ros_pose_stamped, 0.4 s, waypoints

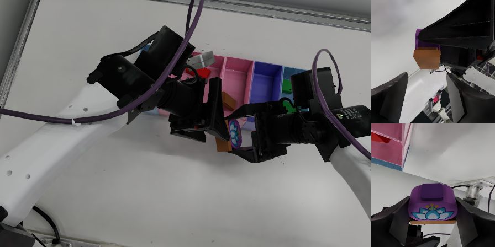R 332 -57 154, 4 57 -82, -92 -29 -24, 63. L 318 -14 188, 1 -71 -70, 3 -70 71, 60. Camera 187 21 746, 25 4 -97, 17 -99 0
right_pose: {position: {x: 0.3320, y: -0.0574, z: 0.1539}, orientation: {x: -0.789, y: 0.537, z: 0.150, w: 0.256}}
right_gripper: {position: 0.0628}
left_pose: {position: {x: 0.3183, y: -0.0142, z: 0.1880}, orientation: {x: 0.923, y: 0.014, z: -0.003, w: 0.385}}
left_gripper: {position: 0.0596}

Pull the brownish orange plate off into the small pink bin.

right_pose: {position: {x: 0.3323, y: -0.0574, z: 0.1529}, orientation: {x: -0.790, y: 0.535, z: 0.152, w: 0.258}}
right_gripper: {position: 0.0213}
left_pose: {position: {x: 0.3260, y: -0.0292, z: 0.1792}, orientation: {x: 0.913, y: 0.016, z: 0.016, w: 0.408}}
left_gripper: {position: 0.0534}
